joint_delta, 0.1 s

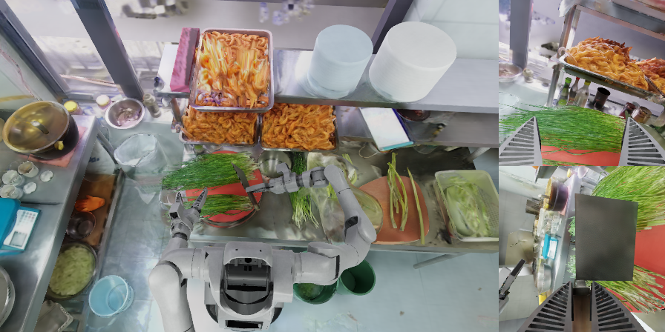R joints -43 -49 -33 -89 107 -74 8, 411 -5 288, -3 89 -46, 20 -45 -87, 25. L joints 141 -16 -10 -167 -17 32 -12, 355 251 371, 93 -3 -38, 9 -95 30, 119. Camera -145 6 1602, 46 0 -89, 4 -100 2

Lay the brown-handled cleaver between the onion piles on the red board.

R581531437542490506508475
